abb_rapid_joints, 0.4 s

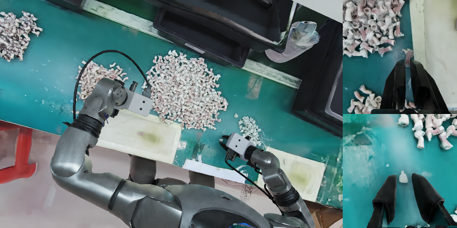R joints -8 -57 31 -35 6 44 42, 167 -108 9, 14 52 -84, 97 -25 0, 20. L joints -14 73 -22 4 -5 -5 -70, 197 227 37, -3 -41 -91, -100 10 -1, 7. Camera 162 241 735, 6 -20 -98, 27 -94 20
T_ROB_R: MoveAbsJ [-8.1,-56.7,30.7,-34.8,5.9,43.8,41.6], vmax, fine, tool0;
T_ROB_R: g_MoveTo 20.1;
T_ROB_L: MoveAbsJ [-13.8,73.0,-21.6,4.0,-4.6,-5.2,-69.5], vmax, fine, tool0;
T_ROB_L: g_MoveTo 6.8;

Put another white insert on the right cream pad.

T_ROB_R: MoveAbsJ [-7.8,-56.7,30.8,-34.7,5.9,43.1,41.3], vmax, fine, tool0;
T_ROB_R: g_MoveTo 2.1;
T_ROB_L: MoveAbsJ [6.4,76.8,-11.4,6.9,-19.7,-17.1,-65.9], vmax, fine, tool0;
T_ROB_L: g_MoveTo 0.5;
